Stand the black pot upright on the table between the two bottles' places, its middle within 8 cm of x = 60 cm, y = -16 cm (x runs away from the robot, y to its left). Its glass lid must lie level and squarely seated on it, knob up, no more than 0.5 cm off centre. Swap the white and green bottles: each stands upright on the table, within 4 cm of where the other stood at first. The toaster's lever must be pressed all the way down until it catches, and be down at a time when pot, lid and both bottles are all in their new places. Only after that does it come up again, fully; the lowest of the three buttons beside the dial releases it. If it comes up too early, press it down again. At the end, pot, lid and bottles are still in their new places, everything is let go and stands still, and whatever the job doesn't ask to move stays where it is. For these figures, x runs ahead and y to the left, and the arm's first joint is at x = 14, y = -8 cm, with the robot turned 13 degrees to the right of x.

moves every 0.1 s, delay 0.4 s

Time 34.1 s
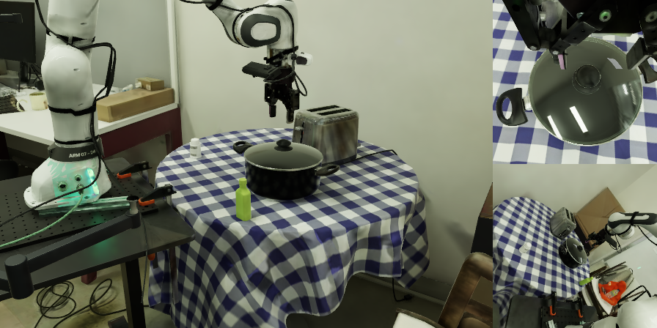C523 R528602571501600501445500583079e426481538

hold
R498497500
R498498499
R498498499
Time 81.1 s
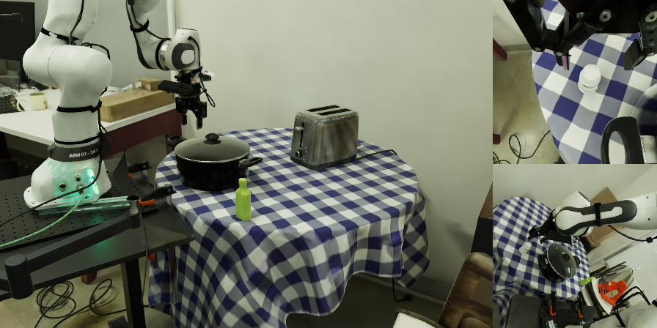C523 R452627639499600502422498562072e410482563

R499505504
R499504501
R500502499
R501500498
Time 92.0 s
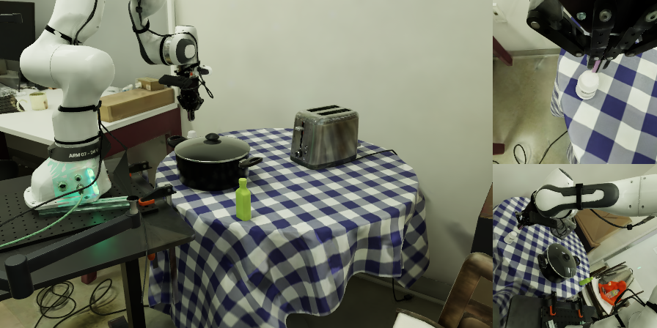C523 R449627664501600501420500560001e410491576

R501501502
R501501502
R501501502
R501501502
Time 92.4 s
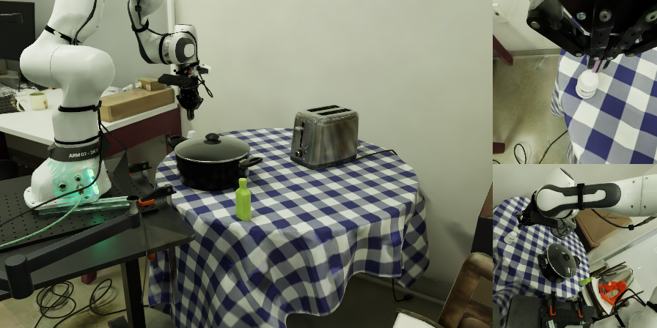C523 R448626663501600501420500560001e410490575

R500501502
R500501502
R500501502
R508489498500502500500
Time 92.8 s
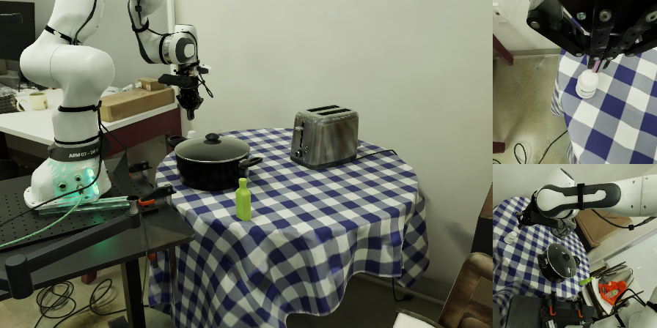C523 R448626663501600501420500560001e410490575

R516477495501503499500
R525466490502505498500
R530457486502505498500
R532457481502505497500
R531460478502505497500
R531467475502505497500
R532472473501505498500
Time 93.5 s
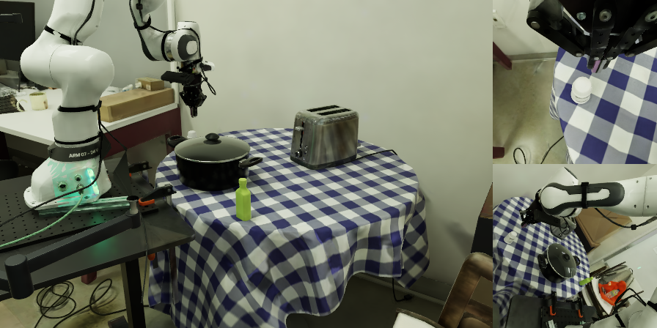C523 R452623663501600502421500561001e411489574

R533477472501505498500
R535481472501505497500
R536485473502505497500
R537489473502504497500
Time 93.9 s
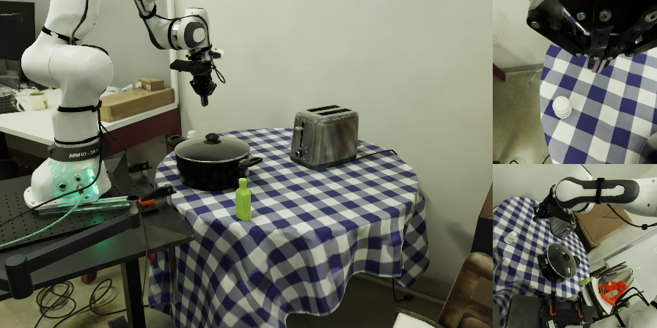C523 R463611659505600506424500565001e410485567

R538493474502504497500
R539495476503504497500
R540497477503504497500
R541498479504504497500
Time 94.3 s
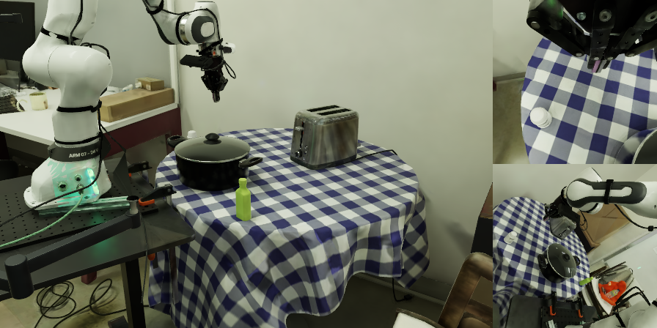C523 R476605652508599507428501570001e412482562

R541499480504504497500
R542500481504504497500
R542501483504505496500
R544502484504505496500
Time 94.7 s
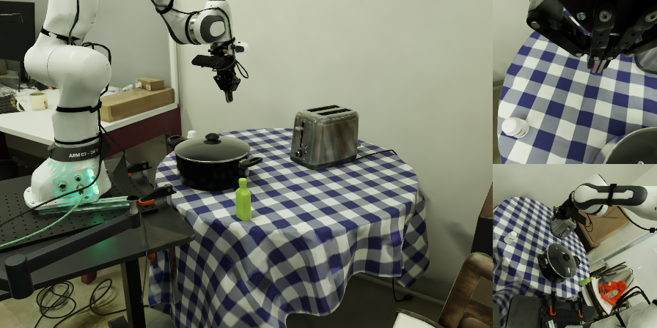C523 R488604644510599508432502573001e414482560

R545503485504505496500
R546504486504504497500
R548504487504504497500
R550504488504504496500
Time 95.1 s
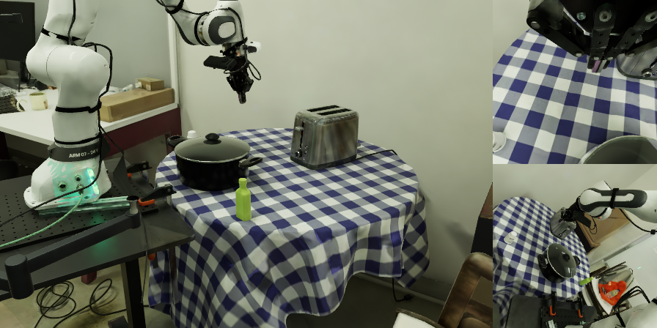C523 R500603636513599510435501576001e417482558

R551503488503504496500
R551504488503504496500
R551503488503504496500
R551504489504504496500
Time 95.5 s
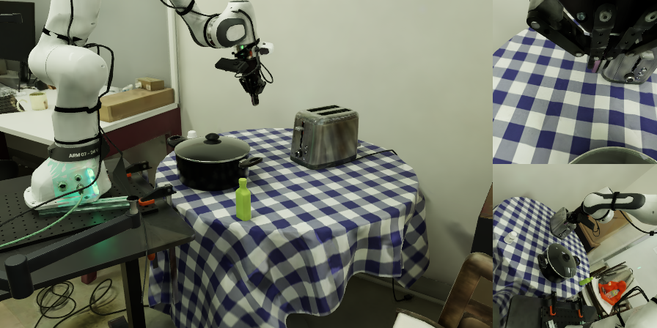C523 R512603629516598512439500579001e420483557

R539504494503503496500
R536504495502503497500
R533504497502503497500
R532503498502502497500
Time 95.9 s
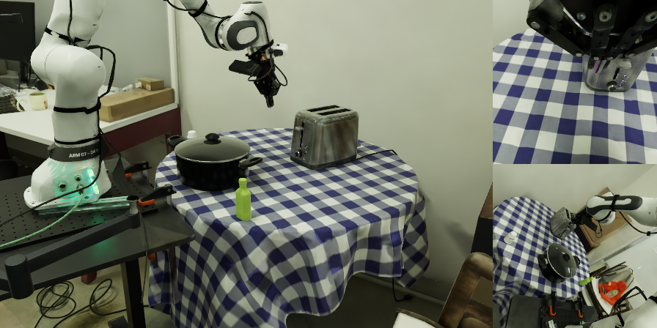C523 R525602623519597513442500582001e425485557

R528503499502502497500
R526503499502502497500
R523503500502501497500
R521502501502501497500
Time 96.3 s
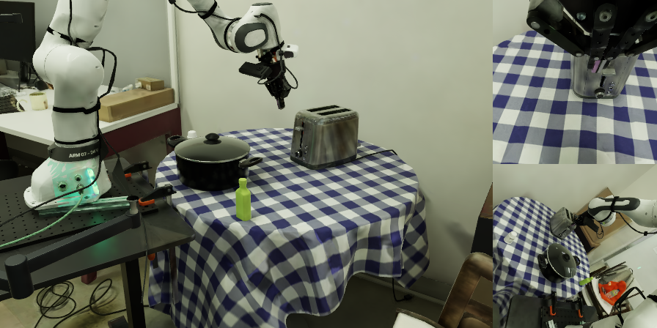C523 R533603619521597514445500583001e428487557

R520502501502501497500
R519502502501501497500
R519503502
R519503502
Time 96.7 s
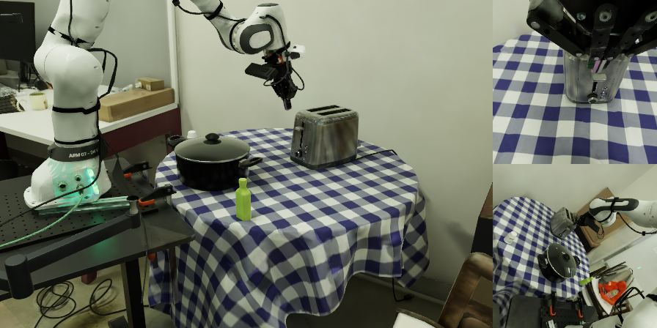C523 R538603616522596515446499584001e430489557

R517503502501501498500
R514503503
R511503504
R509503505
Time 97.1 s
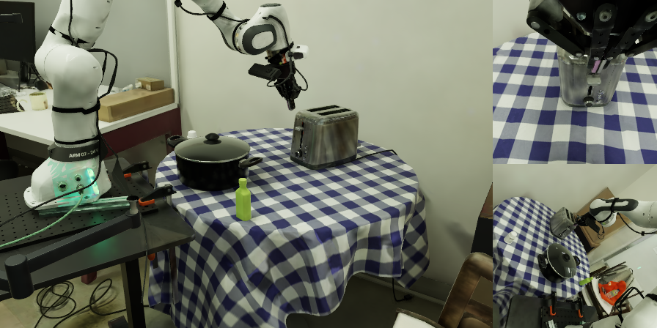C523 R541603615523596515447499585001e432490557

R509502505
R508502504
R506502503
R504501502
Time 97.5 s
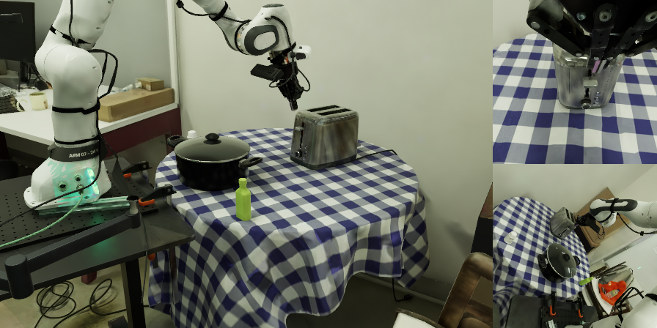C523 R543603615524596515448499585001e433490557

R501500501
hold
R498499500
R498499500
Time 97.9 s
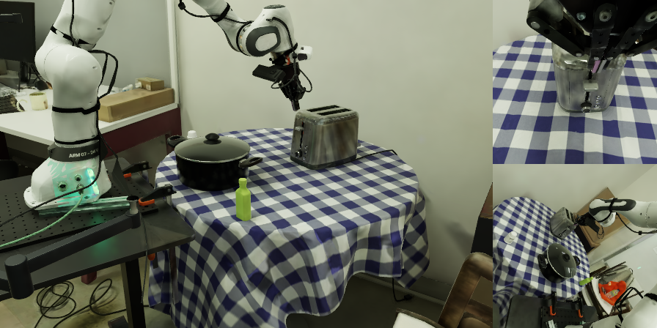C523 R545603615525596516448499585001e434491557

hold
R499499499
R499499499
R499499499
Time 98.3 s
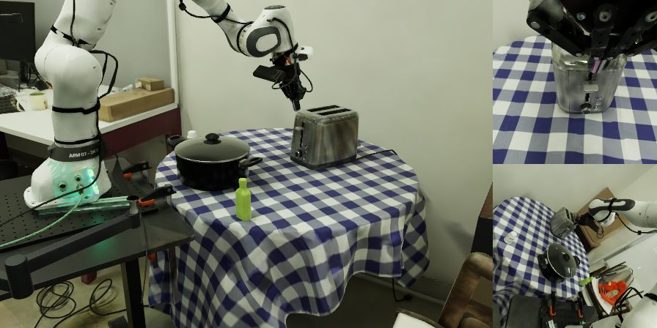C523 R545604616525595516448500585001e434492558

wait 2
R501511500500499500500
R504523501500498500500
R505534502
R505542502
R504542502
R504539502
R503534502
R503531502
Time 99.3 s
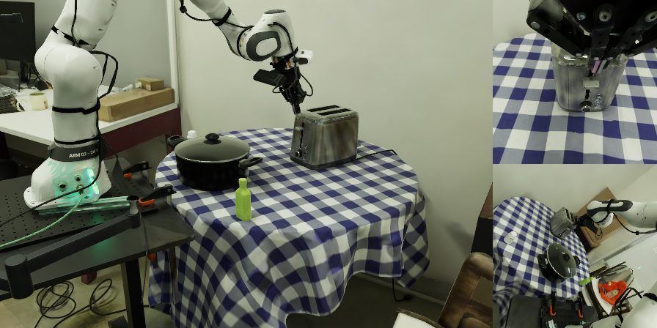C523 R546607616525595516447500585001e435493559

R503529502
R503528502
R502526502
R502524501
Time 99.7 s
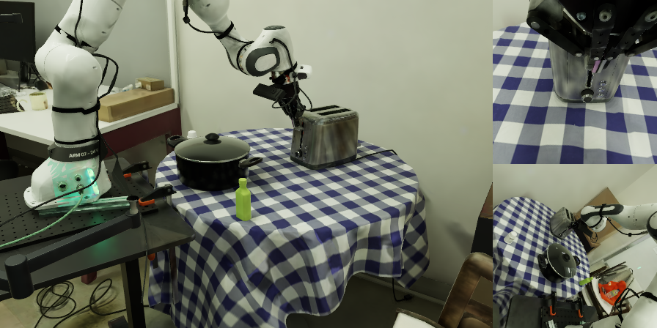C523 R545619615525596515447501584001e439498562

R502522501
R502518501
R502519501
R501521501
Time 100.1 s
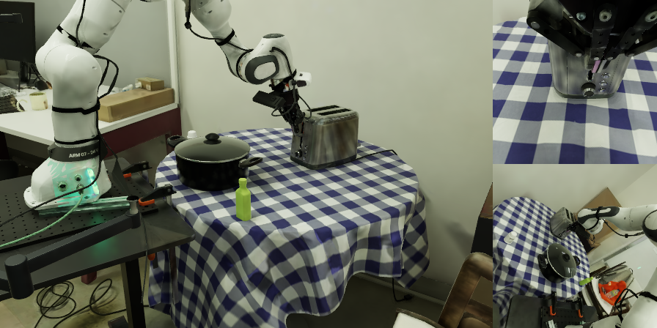C523 R545625615526595516446501584001e441501563

R501521501
R501523501
R501524501
R501523501
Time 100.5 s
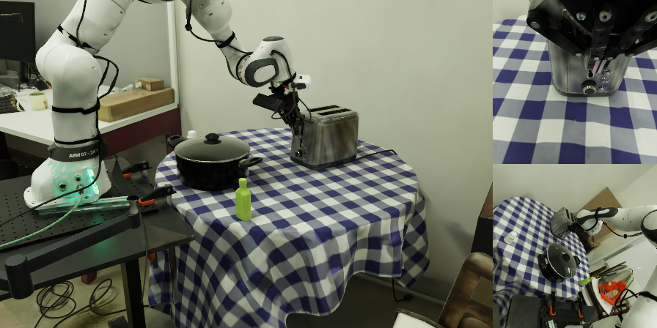C523 R545627615526595516446501584001e442502563

R501521501
R501519501
R501518501
R501515501
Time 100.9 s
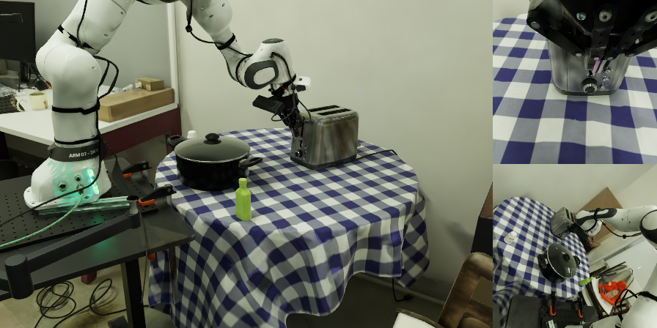C523 R545628615526595516446501584001e442503564

R501510501
R500500500
hold
hold
